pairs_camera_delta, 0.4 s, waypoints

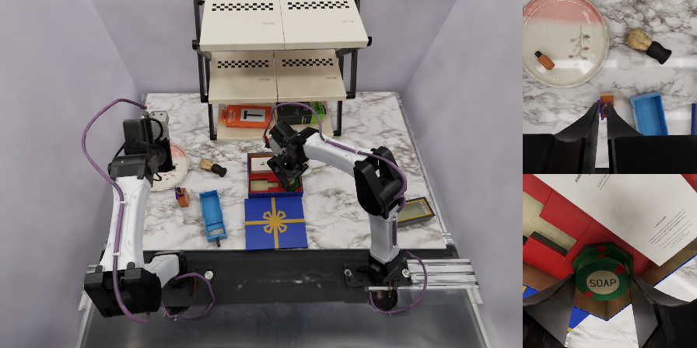R 100 19 1017, -16 34 93, 76 -56 33, 53. L -276 -38 851, -2 -25 97, 100 -5 1, 7. Camera 929, 0 -51 -86

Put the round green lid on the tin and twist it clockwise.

R: position x=+6 y=+4 z=-1 rotation rx=-0.2 ry=+1.4 rz=+2.0 grip=+15 | L: position x=-2 y=+24 z=-2 rotation rx=-6.5 ry=-7.0 rz=-27.0 grip=+69
